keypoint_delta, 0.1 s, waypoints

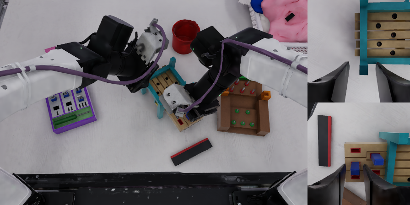R 100 598 226, -49 82 -31, -52 1 85, 28. L -28 601 339, 56 74 36, 54 0 -84, 44. Camera 699, 1 92 40, 100 -1 0

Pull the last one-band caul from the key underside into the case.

R500497500484500526514499478 L500498501477500537524499464
